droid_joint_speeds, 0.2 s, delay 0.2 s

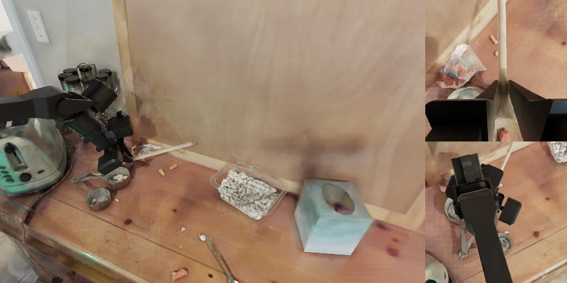R joints -9 112 100 -49 14 36, 472 -120 87, 43 -32 -84, -73 -67 -12, 11. Camera 85 -562 534, 75 34 -57, 44 -90 5

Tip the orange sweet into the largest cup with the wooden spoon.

[0.10, 0.60, 1.02, -0.60, 0.18, 0.57, 1.00]
